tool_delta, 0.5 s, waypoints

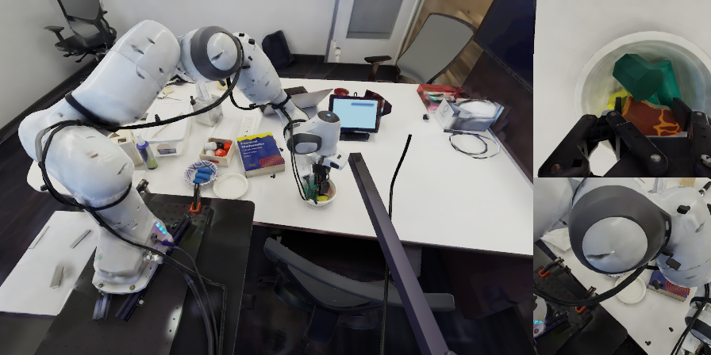R 210 799 648, 5 100 -4, -14 5 99, 61. Camera 850, 0 75 66, 100 0 0

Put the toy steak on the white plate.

R502501439500501503490
